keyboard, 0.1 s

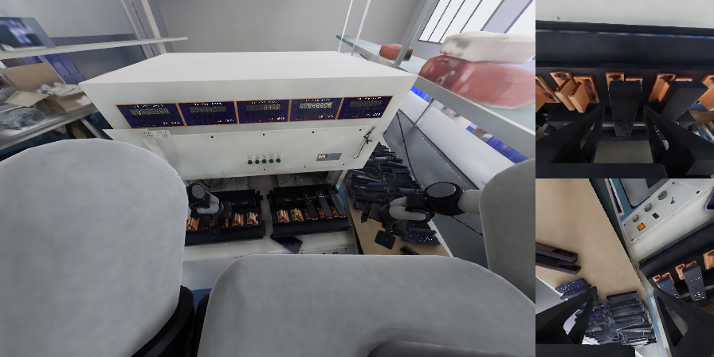R 413 536 271, 9 99 11, -85 2 52, 88. L -212 617 363, -4 97 25, -99 -1 -11, 59. Base. Camera 715, 0 72 70, 100 0 0

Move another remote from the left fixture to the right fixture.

R> z2 L> f2 s1 x36
